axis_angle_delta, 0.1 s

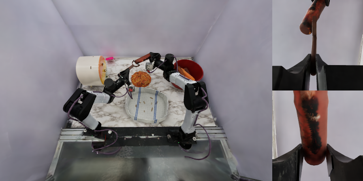R 550 -49 249, 59 80 -7, 17 -3 98, 40. L 403 106 233, 69 -70 15, 7 -14 -99, 9. Camera -110 16 853, 49 3 -87, 7 -100 0

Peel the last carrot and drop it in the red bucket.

right position: 0.0 0.1 0.5; rotation: 0.37 -0.92 0.16 1.0; gripper: 0.0
left position: -0.8 0.7 1.3; rotation: -0.10 -0.98 -0.16 3.0; gripper: 0.0
